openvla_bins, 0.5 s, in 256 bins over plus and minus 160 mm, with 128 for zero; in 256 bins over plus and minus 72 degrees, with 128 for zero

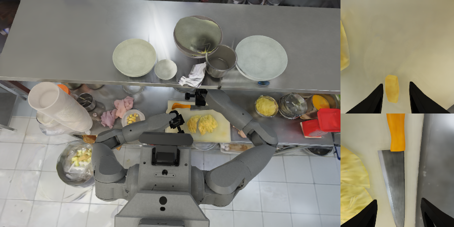R 200 -80 1377, -3 32 95, 6 -94 33, 53. L 50 75 1402, 12 26 96, -92 40 1, 32. Camera 1409, 1 -32 -95

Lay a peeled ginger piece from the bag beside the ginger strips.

128 128 128 128 128 128 154 111 110 76 128 128 128 95
